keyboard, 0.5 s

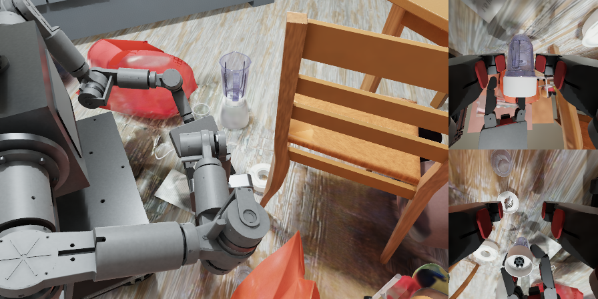R -12 1037 533, -2 100 1, -99 -2 -11, 106. L -23 1065 703, 38 62 -69, 89 -4 45, 52. Camera 1179, 0 76 65, 100 0 0

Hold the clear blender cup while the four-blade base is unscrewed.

R> x1 L> a18 r1 w1 i3 e6 j2 x11
